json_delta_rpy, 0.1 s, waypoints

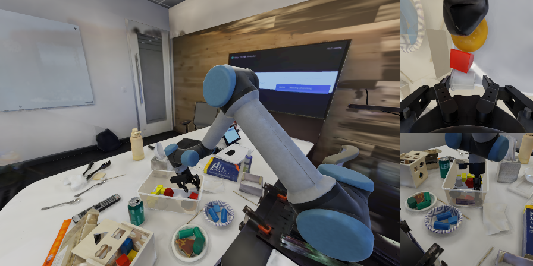R 559 32 38, -27 -29 -92, 80 47 -38, 64. Camera 75 534 645, 62 -71 -34, -74 -67 3

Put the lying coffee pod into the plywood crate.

{"arm": {"position": {"x": 4.3, "y": 2.4, "z": -4.5}, "rotation": {"roll": 2.5, "pitch": -3.7, "yaw": 0.4}}}
